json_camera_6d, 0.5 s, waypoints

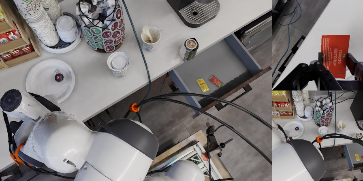R -358 120 1016, 1 27 96, -91 -40 12, 46. Camera 1086, 0 -26 -96
{"arm": {"position": [-0.358, 0.120, 1.016], "rotation": [-0.418, 0.875, -0.243, -0.908, -0.400, 0.121], "gripper": 0.046}}

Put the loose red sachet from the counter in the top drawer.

{"arm": {"position": [-0.148, 0.066, 1.019], "rotation": [-0.373, 0.895, -0.244, -0.928, -0.358, 0.103], "gripper": 0.006}}
